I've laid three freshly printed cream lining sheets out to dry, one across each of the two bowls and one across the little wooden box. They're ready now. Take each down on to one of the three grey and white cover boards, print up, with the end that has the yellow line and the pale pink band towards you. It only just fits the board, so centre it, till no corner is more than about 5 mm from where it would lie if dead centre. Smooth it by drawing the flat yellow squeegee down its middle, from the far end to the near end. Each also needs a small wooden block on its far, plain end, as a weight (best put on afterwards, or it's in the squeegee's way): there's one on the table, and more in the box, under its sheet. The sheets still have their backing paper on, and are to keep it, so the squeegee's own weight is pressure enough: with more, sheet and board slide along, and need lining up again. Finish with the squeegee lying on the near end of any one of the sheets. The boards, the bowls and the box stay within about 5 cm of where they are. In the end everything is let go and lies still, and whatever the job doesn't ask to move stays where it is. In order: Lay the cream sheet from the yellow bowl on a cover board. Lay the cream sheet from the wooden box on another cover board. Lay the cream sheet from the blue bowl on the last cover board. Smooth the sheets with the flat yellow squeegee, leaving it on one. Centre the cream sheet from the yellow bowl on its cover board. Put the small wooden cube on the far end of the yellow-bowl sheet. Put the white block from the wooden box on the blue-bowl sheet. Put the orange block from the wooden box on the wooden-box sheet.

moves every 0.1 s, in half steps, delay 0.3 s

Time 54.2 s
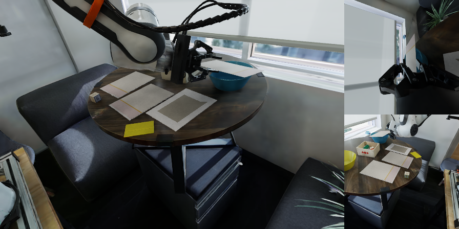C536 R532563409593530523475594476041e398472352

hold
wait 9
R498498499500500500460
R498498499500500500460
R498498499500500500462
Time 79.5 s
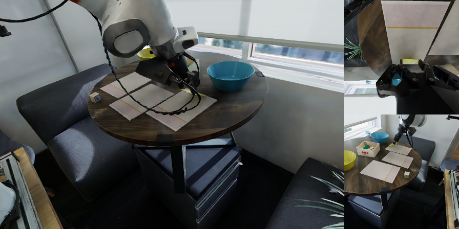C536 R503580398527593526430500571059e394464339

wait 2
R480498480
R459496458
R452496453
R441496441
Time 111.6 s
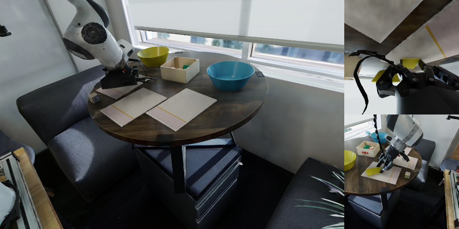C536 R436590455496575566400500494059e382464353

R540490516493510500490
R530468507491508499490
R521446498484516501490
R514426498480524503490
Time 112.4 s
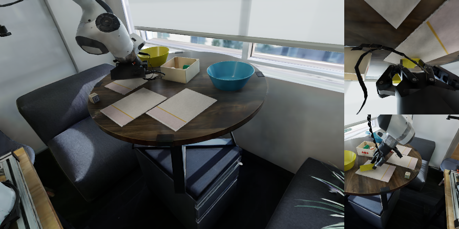C536 R445588461499580560400497502059e384467357

R499444494469550509490
R499446494467550511490
R502446494469550512490
R505448496467550511490
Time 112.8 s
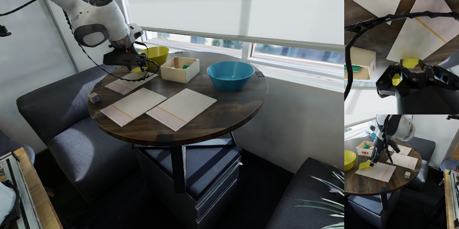C536 R445583463506589545402495521059e378466358

R507452500469552509490
R510458503467552508490
R509478504469546505490
R509496501473540503490
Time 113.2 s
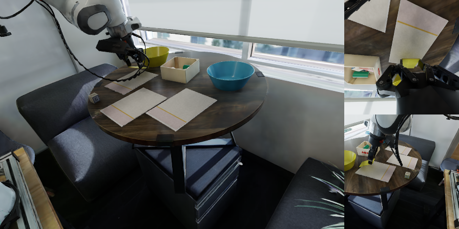C536 R444577462506597525411494545059e374466361

R510500500481530499490
R510502500488520496490
R510496497493514495490
R506492495496512495490
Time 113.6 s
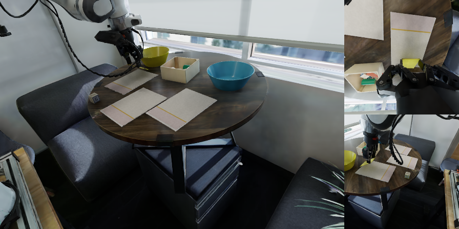C536 R444578462504599511420496560059e373469365

R503492492496510495490
R501498491496510495490
R501502488496510495490
R501502488496510495490
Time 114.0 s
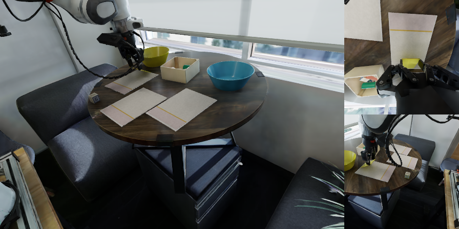C536 R444580462504599509421497562059e374471368

R501502488496510495490
R503500490496510495490
R503498490497508493490
R503498490497508493490
R503498490497508493490
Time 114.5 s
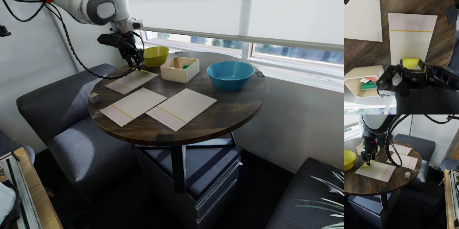C536 R444581462504600509421498562059e373471368

R503498490497508493490
R503498490497508493490
R503498490497508493490
R479496470496508495490
R456494451496506495490
R446494444498506496490
R430490423497506498490
R423484408498506499490
R419480397498508499490
R434476413500508500490
R432474412500508500490
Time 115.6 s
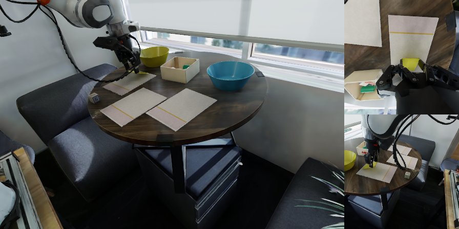C536 R438583457505600506421500561059e371468364

R432474412501508498490
R426474408501508498490
R438474426504506498490
R434472423506506499490
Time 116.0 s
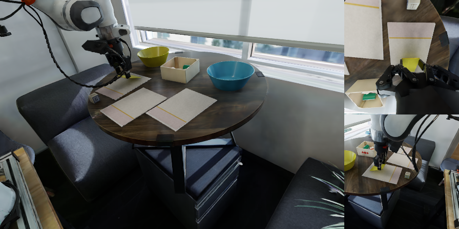C536 R431583448503600504421500561059e369463357

R434474421506506499490
R428474412504508501490
R438474429506508499490
R434474428506506499490
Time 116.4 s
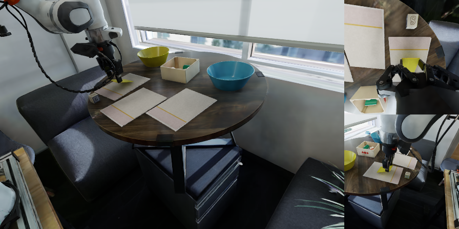C536 R423583437503600501421501561059e367458348

R430474425506506499490
R423476418506506499490
R435476436507506500490
R439454441508506499490
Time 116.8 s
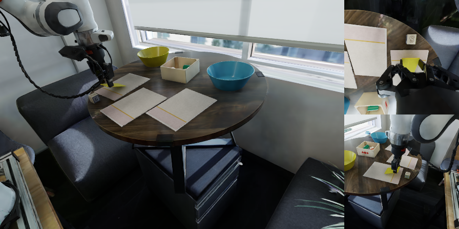C536 R416583427502600499421502561059e367455338

R444432448508506499490
R462430450509518494490
R479434450508532489490
R498456452507544483490
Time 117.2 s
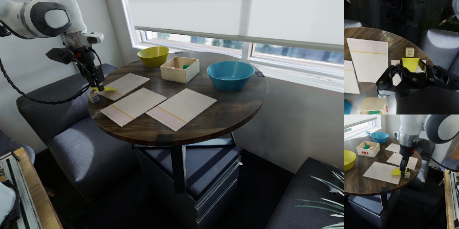C536 R410581420502600499421502561059e366452329

R508476451506550482490
R513490455505554479490
R516496460505556479490
R518498464506556477490
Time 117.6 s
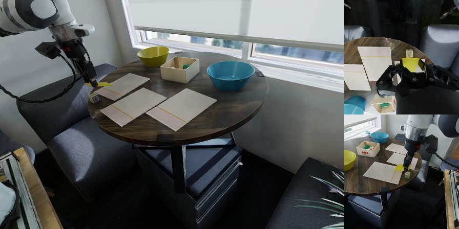C536 R409574416507600501430504571059e365451319

R521496468509556477490
R522498469509556477490
R523498472509556477490
R523498472509556477490
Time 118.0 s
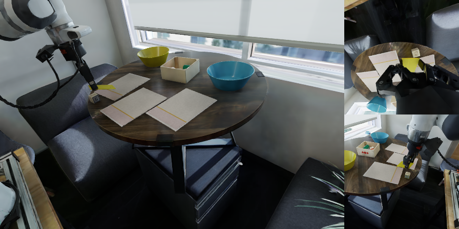C536 R414575410517598496454512588059e363451318

R524500473507556476490
R524502473507556476490
R525504471506556475490
R527502470506556475490
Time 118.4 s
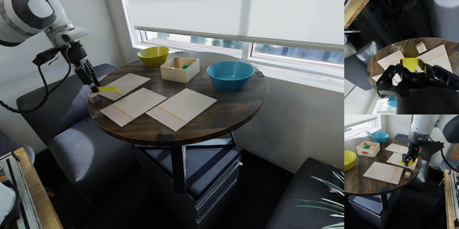C536 R419576407525597492480513597059e362451319

R528500471503556475490
R531498473503556475490
R534496477504556474490
R537496480504556474490
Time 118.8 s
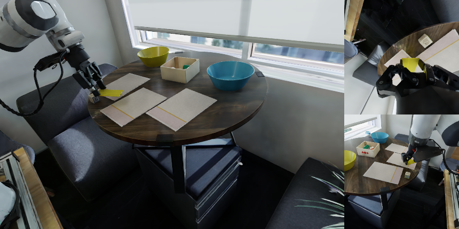C536 R422578403530594487503513599059e362451321

R537496480503556472490
R537496480503554472490
R537496482504554471490
R537500482504554471490
